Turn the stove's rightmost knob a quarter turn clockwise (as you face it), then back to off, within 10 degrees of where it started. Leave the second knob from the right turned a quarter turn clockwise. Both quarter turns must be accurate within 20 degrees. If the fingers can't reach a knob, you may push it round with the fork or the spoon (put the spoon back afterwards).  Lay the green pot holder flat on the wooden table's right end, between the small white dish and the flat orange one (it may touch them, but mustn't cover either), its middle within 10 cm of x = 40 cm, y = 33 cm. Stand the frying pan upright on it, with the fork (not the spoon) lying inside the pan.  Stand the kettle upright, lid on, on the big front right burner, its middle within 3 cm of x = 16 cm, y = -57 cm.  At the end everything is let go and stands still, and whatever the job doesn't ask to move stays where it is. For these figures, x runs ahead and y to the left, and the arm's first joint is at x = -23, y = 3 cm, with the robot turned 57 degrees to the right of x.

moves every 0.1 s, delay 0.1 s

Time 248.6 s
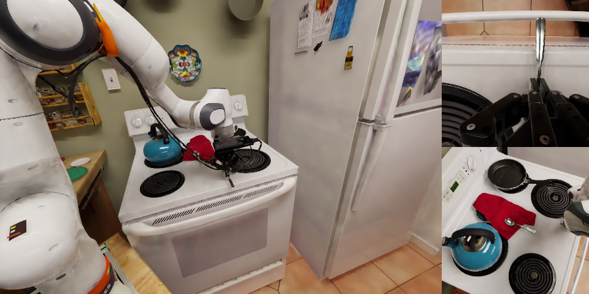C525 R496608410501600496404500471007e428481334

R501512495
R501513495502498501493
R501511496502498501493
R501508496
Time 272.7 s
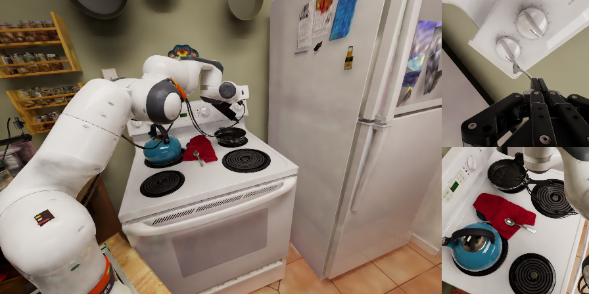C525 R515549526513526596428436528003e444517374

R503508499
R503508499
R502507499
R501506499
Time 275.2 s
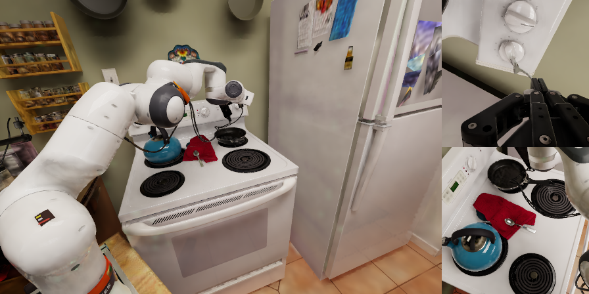C525 R521550526512528595467411531003e446521375

R506501499503505517497
R507501499503505519497
R507502499503506520497
R507502499503506521497
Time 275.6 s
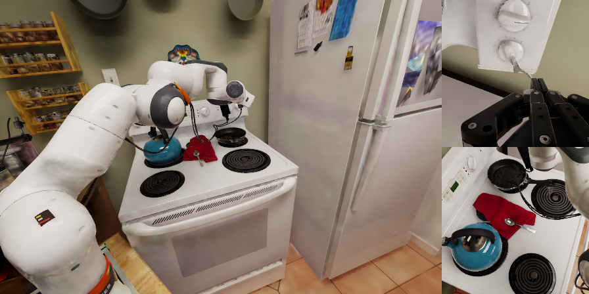C525 R522550526513528595483406530003e446522376

R507503499503506521497
R506504499503505521497
R503504499502503515497
R501503499501501509497
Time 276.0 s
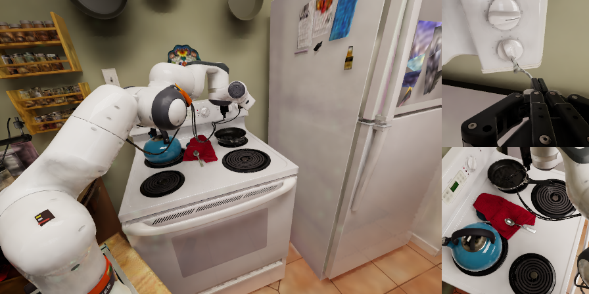C525 R525551525513528595504404527003e447523376

R499502500500500504497
R497502500
R496502501
R496502501
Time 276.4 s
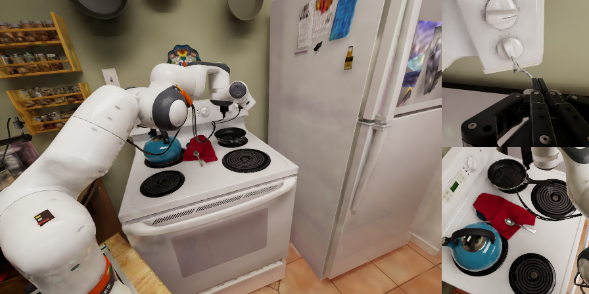C525 R525551525514528595509404527003e447523376

R496502501
R496502501
R496502501
R496502501
R496502501
R497502500
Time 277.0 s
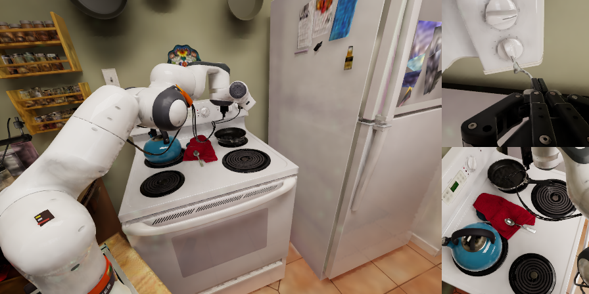C525 R525551525513528595509404527003e447523376

R497502500
R498501500
R498501500
R499492493
R499483487
R497480481500499496497
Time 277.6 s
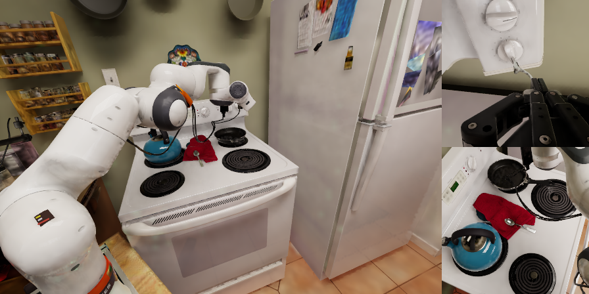C525 R525551525513528595509404527003e447523376

R495478476499498492497
R490480477499496485497
R486481480499495481497
R484482484499495479497
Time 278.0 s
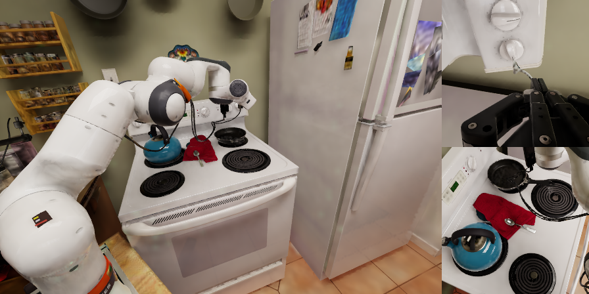C525 R524550522511529595501404529003e447518373

R485481486499496480497
R488480487500497482497
R491480488500499484497
R494480488501500485497
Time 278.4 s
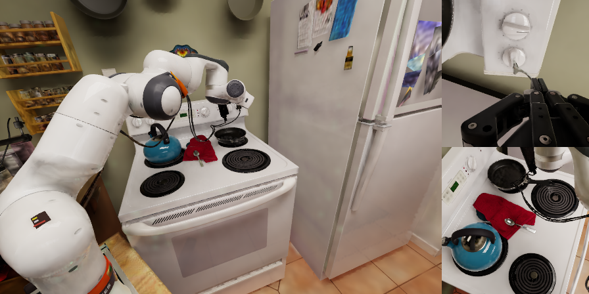C525 R518551521509530595482407531003e446514371

R495479488501500485497
R497479488501501486497
R500479489501502490497
R503479490502503493497
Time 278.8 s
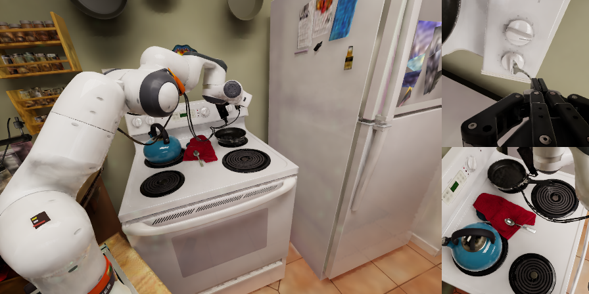C525 R515551520508530595470410531003e445511369

R505479491502504495497
R506479491502504496497
R507479491502504497497
R507479492503504497497
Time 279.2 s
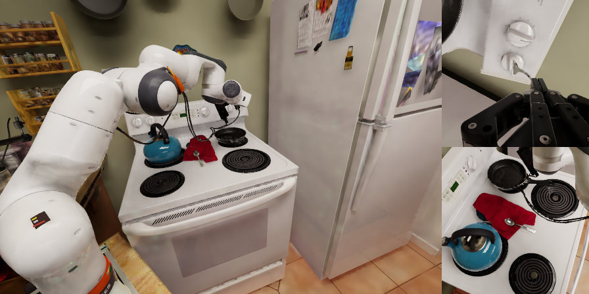C525 R515551519509530595467411531003e444510369

R505481493502504498497
R503487495502502499497
R501494497
hold
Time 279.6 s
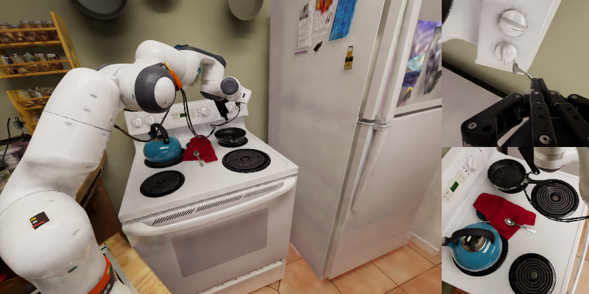C525 R516545518512528595466411530003e444508367

R501503500
R501503501
R500502502
R500500502
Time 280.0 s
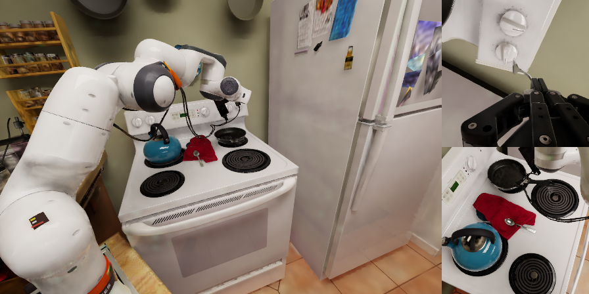C525 R516546517512528595466411530003e444508367

R501500502
R501500502
R501500502
R501500502
R501500502
R499502507500500499497
R498504512
R497506515
R498507516500500498497
R499506515
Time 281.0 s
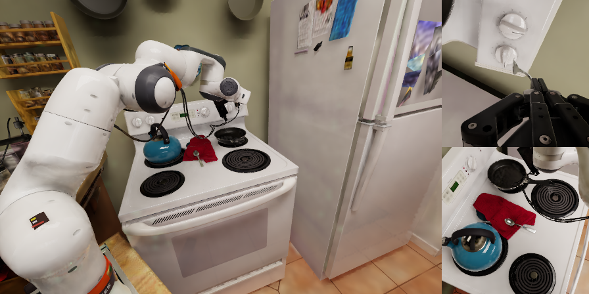C525 R515547518511528595466411530003e444509368

R501505514
R501503514499501497497
R501503514499501497497
R500503514
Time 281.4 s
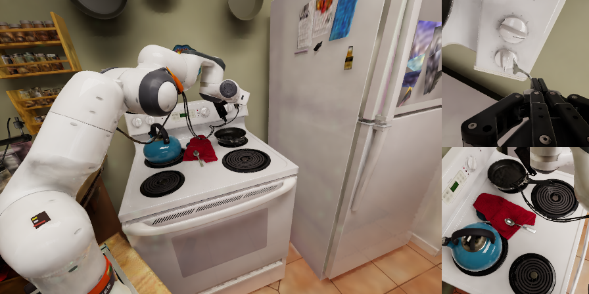C525 R514548521511527596465411529003e444511370

R501502511
R502502509
R503501506
R503500505
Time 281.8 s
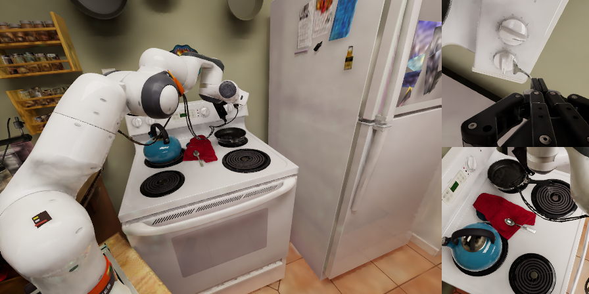C525 R513549523511527596464411529003e444513371

R503500505
R502500504
R502501504
R501502503
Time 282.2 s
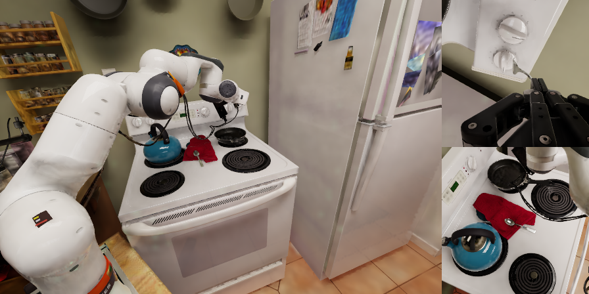C525 R514548524512527595464412530003e444513372

R501501502
hold
hold
hold
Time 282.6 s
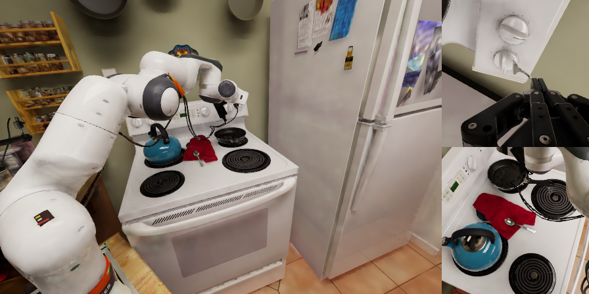C525 R514549525513528595464412531003e444515373

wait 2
R499502499
R500503498
R498506497499498495497
R497508496499496489497
R496510495498495485497
